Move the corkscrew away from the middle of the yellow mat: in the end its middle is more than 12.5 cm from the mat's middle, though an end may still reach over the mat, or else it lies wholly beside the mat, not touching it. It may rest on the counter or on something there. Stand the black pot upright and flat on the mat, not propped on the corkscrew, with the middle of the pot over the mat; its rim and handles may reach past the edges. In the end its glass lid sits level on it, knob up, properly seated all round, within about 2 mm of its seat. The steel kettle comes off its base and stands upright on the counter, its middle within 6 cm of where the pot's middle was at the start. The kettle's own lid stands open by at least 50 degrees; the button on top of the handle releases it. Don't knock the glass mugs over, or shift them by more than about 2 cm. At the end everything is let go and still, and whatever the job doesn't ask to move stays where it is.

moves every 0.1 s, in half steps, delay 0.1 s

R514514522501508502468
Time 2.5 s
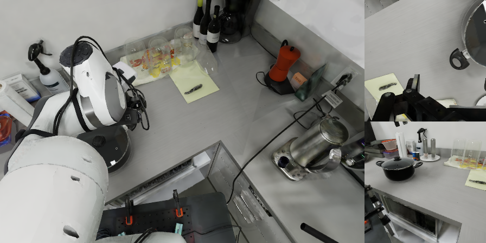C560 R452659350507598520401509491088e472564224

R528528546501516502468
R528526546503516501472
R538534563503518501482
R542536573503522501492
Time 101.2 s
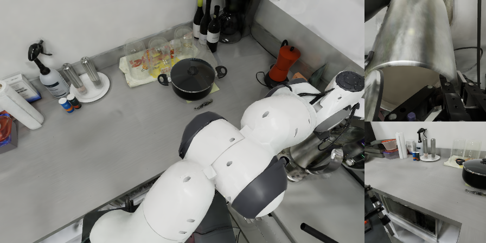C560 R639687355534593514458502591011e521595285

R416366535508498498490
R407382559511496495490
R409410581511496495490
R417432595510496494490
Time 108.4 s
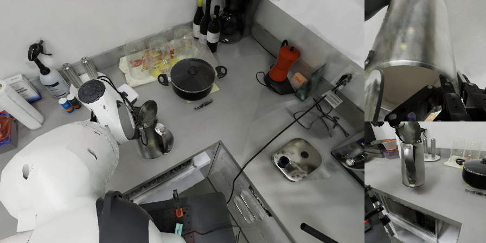C560 R444684356502596529400504494011e469562242

R380428519521484511490
R393428525521488511490
R390428523520488514490
R384430521520488514490
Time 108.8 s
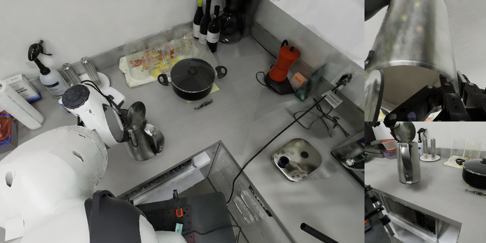C560 R434684352500596530401504485011e468562241

R375430518520486514490
R387430522518490515490
R381436521518488515490
R379440520518488515490
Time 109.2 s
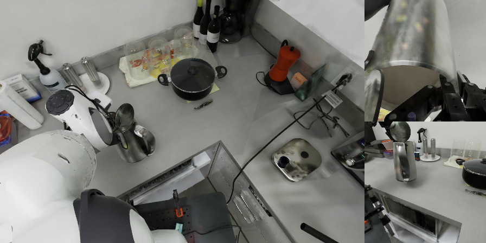C560 R424684348497595530403504478011e467562240

R366444518517486516490
R357454515517488516490
R352460515515490517490
R368458522515492517490
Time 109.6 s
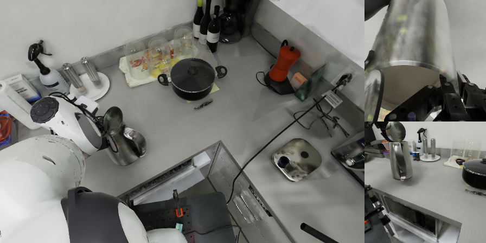C560 R413686343495595530405505471011e466562241

R371462527515494517490
R373462530515494517490
R377462533515496517490
R383460534513496518490
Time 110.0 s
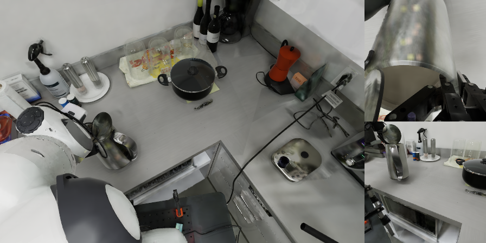C560 R403689339494595530406505467011e464562244

R401464541513498518490
R419468547512500516490
R431472552512502516490
R435472551513502518490
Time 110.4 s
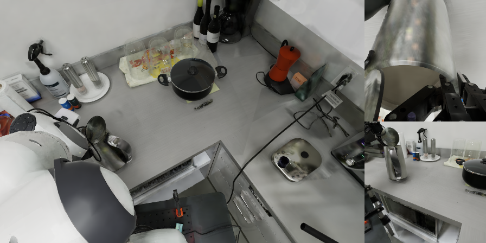C560 R398693337494595531407505465011e462563248

R500500500500500500490
R500500500
hold
hold
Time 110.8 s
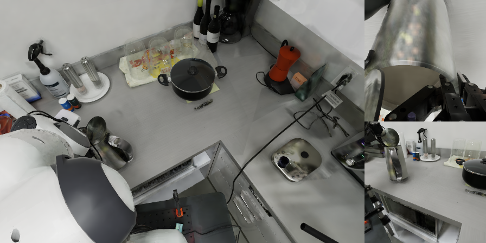C560 R398694337494595532407507464011e462563249

R497498502
R495498503
R493498504
R492498502
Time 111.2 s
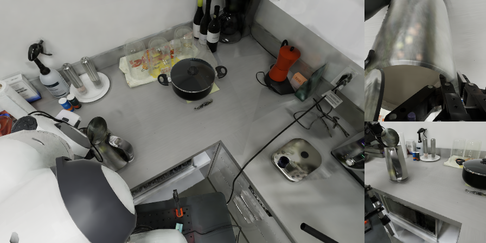C560 R399694337495595532407507464011e462563249

R492498502
R492498502
R492498502
R492498502
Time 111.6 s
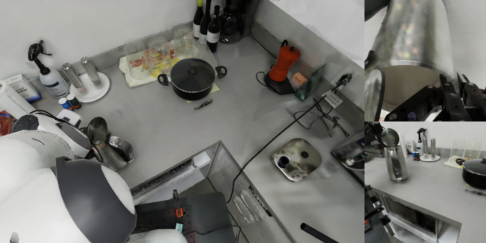C560 R399694337494595531407506465011e462563249

R489480505503500501490
R486462508505500504490
R474450518507500507490
R461438528511500510490
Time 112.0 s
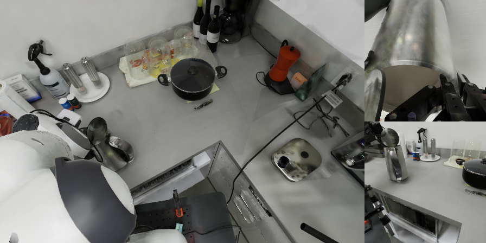C560 R399694337494595530406505465010e462563249

R451438535513498511490
R443438542515498510490
R438438545516498511490
R438440547516498511490
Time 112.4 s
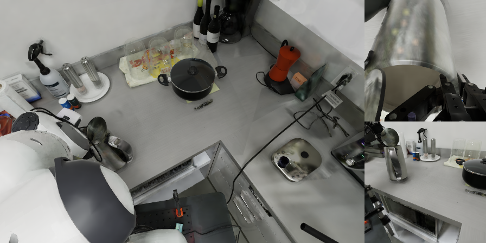C560 R398693337493595529406503465010e462563249

R446444547515500510490
R449446547515500510490
R452446548515500510490
R450446549516500511490
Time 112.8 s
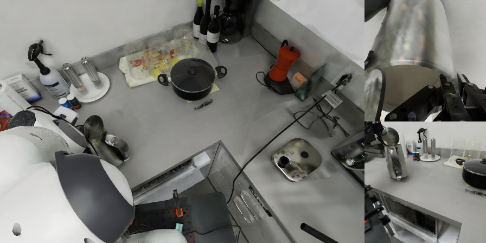C560 R395693339491595530406502465010e461563251

R448444548516500511490
R453444545516500511490
R455444541516500511490
R460444538515500510490
